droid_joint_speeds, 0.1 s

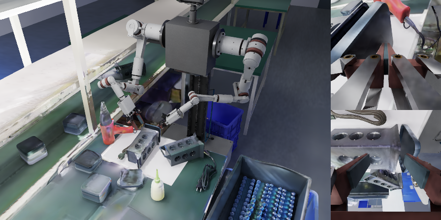R joints 117 -93 -85 -96 31 123 101, 387 -145 136, -3 52 -86, -100 -6 1, 61. L joints -58 -98 152 -111 34 45 17, 303 -95 63, 54 -62 -57, -84 -48 -27, 0. Camera 1499 621 1166, -73 -39 -56, -47 88 0

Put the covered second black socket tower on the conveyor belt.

[0.13, -0.05, -0.13, 0.11, -0.20, 0.03, 0.11, 0.10, 0.00, 0.00, 0.00, 0.00, 0.00, 0.00, 0.00, 1.00]
